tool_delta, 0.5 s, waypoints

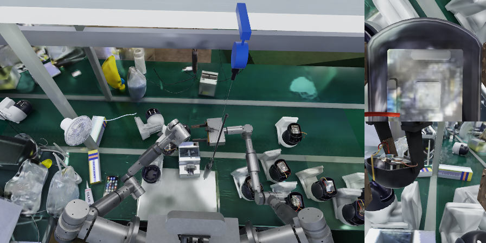R 72 1074 628, -99 10 -4, -5 -7 100, 77. L -93 1109 578, -20 97 16, 62 0 78, 73. Camera 1376, 0 83 55, 100 -1 0

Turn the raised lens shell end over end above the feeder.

R500500500500500500501 L496560463516505427489
